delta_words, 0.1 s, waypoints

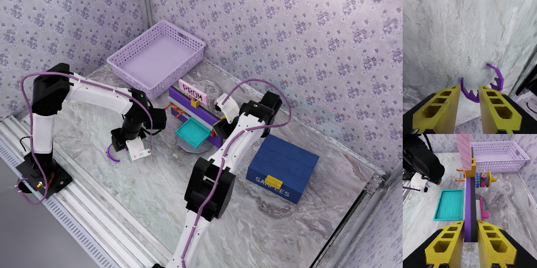R 53 880 642, -58 62 52, 67 1 74, 18. L -277 1025 650, -36 93 1, -77 -29 -57, 28. Camera 1057, 0 82 57, 100 1 0

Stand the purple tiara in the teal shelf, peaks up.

R right 0 tipaway 0 close 1 L right 7 down 12 away 4 tipright 2 close 1
